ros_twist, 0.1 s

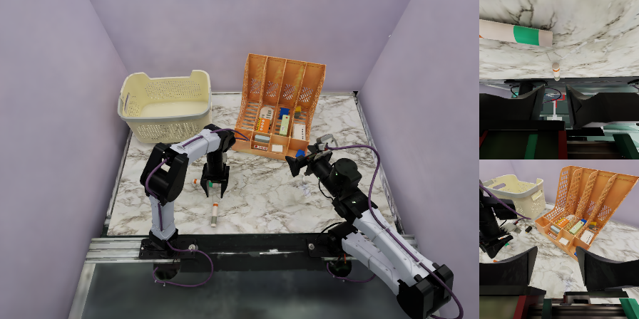R 269 -165 229, 89 45 -10, 45 -89 1, 85. L 188 135 72, -36 3 -93, -6 -100 -1, 49. Camera -173 45 944, 50 -1 -86, -1 -100 0

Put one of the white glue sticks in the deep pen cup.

right_twist: {linear: {x: 0.000, y: 0.000, z: 0.000}, angular: {x: 0.00, y: 0.00, z: 0.00}}
right_gripper: {position: 0.086}
left_twist: {linear: {x: -0.035, y: 0.011, z: -0.064}, angular: {x: 0.03, y: 0.05, z: 0.00}}
left_gripper: {position: 0.049}
